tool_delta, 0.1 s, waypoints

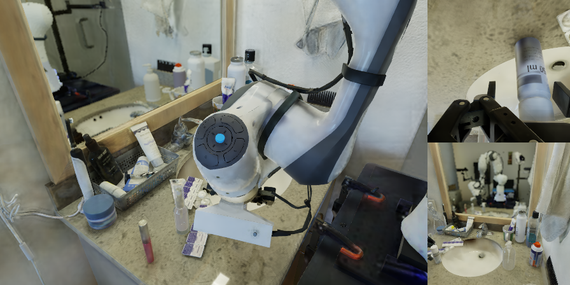R 66 441 473, 18 81 57, -96 0 29, 68. Camera 511, -1 52 85, 100 1 0

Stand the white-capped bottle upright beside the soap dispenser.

R504509511497502499501
